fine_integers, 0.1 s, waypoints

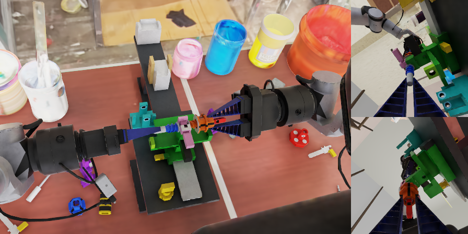R 372 -68 238, 5 100 -2, -62 1 -79, 23. L 374 56 238, -4 -100 0, 49 -2 -87, 12. Camera 38 198 856, 49 -26 -83, -28 -95 14
37186,-6817,23830,-15155,5610,4802,2336,37411,5555,23846,5486,19363,-19579,1246

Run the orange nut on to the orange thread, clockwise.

37178,-6311,24017,-13978,8538,7914,0,37399,5548,23844,7639,17469,-17932,0
